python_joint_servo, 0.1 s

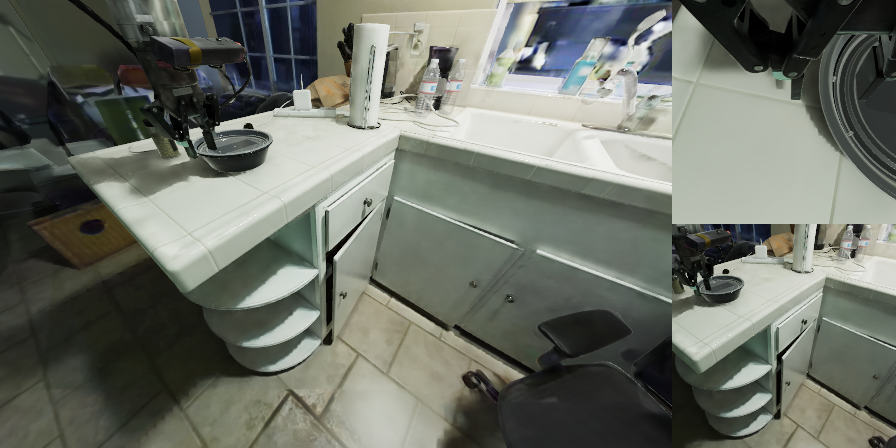R joints 4 14 -17 -108 4 122 -82, 600 -126 63, 0 -1 -100, 92 -39 0, 44. Camera 160 -410 236, 77 0 -64, 2 -100 2
arm.servo_j([0.067, 0.242, -0.291, -1.888, 0.061, 2.131, -1.428])
arm.gripper.move(0.044)

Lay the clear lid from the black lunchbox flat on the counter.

arm.servo_j([0.066, 0.244, -0.291, -1.882, 0.064, 2.127, -1.431])
arm.gripper.move(0.040)
